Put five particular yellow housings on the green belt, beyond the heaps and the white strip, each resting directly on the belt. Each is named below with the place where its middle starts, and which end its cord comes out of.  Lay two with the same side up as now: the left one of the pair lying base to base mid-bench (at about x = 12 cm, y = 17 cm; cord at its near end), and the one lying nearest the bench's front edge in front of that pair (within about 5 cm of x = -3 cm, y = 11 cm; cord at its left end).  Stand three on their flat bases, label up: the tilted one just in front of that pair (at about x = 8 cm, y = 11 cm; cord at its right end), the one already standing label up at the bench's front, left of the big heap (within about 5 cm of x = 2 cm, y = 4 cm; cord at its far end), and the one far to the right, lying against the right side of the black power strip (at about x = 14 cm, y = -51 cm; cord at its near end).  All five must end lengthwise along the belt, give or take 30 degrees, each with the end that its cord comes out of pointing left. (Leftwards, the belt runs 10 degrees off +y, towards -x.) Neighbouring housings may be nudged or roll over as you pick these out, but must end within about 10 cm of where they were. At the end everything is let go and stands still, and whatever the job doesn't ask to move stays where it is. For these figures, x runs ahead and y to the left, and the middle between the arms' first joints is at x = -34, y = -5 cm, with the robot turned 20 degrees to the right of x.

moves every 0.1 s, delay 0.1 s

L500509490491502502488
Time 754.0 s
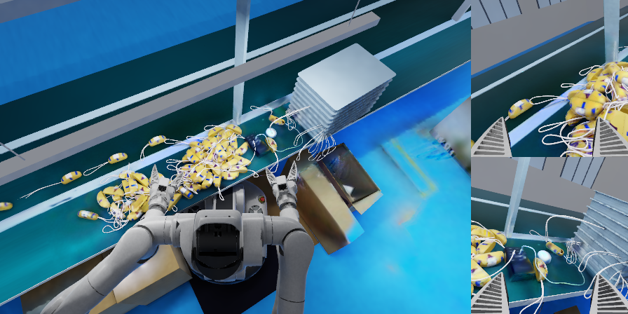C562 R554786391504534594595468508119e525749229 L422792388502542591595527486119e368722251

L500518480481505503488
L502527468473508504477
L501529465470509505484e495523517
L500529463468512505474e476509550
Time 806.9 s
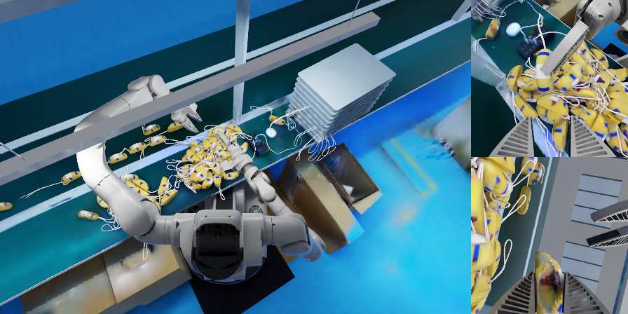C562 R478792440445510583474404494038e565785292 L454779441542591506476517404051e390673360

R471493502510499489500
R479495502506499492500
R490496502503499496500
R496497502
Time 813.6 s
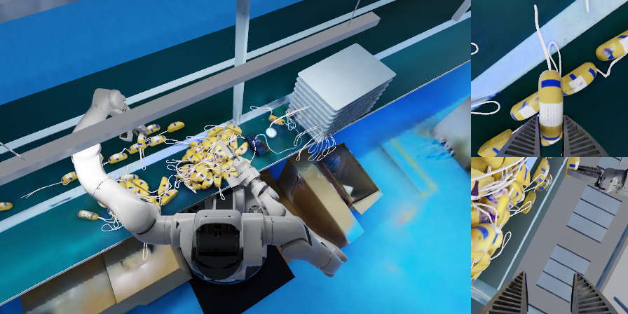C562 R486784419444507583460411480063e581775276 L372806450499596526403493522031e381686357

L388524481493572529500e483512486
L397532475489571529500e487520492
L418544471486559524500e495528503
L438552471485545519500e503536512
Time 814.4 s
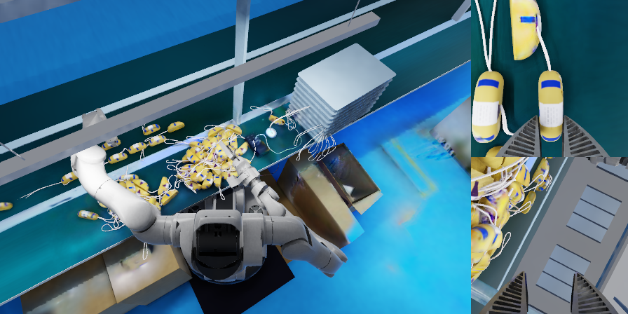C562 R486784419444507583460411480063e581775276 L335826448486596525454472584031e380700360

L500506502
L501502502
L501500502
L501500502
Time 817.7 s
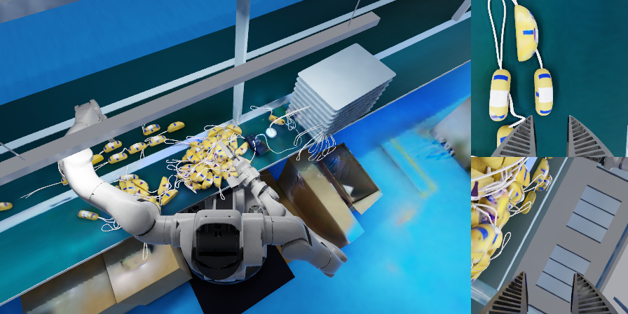C562 R486784419444507583460411480063e581775276 L337809446487596525454472584045e376688353

hold
hold
hold
hold
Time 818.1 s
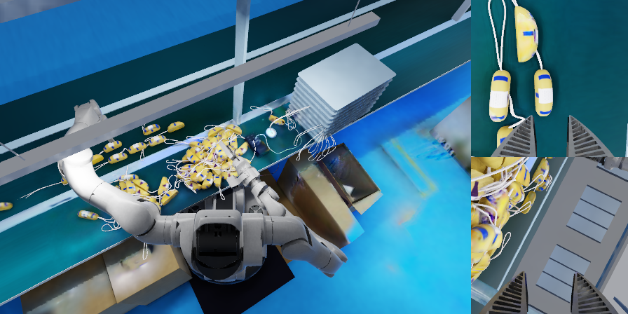C562 R486784419444507583460411480063e581775276 L337809446487596525454472584045e376688353

hold
hold
hold
hold
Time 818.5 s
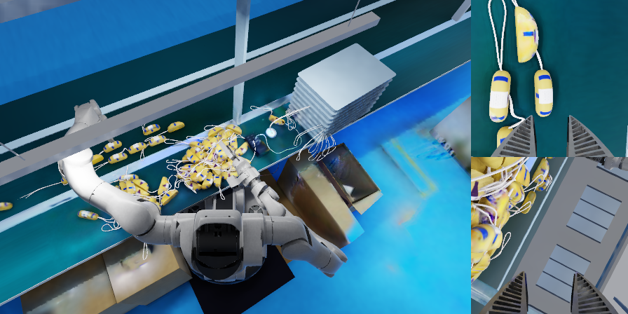C562 R486784419444507583460411480063e581775276 L336809446487596525454472584045e376688353

hold
hold
hold
hold
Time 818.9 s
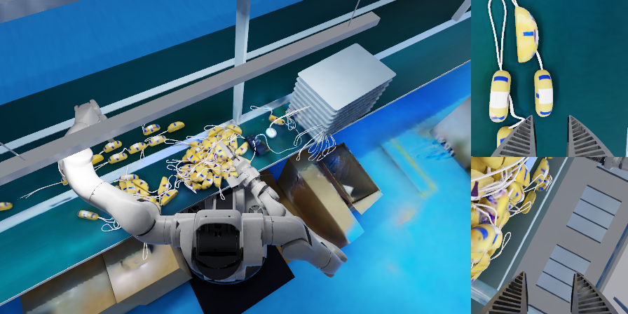C562 R486784419444507583460411480063e581775276 L337809446487596525454472584045e376688353

done
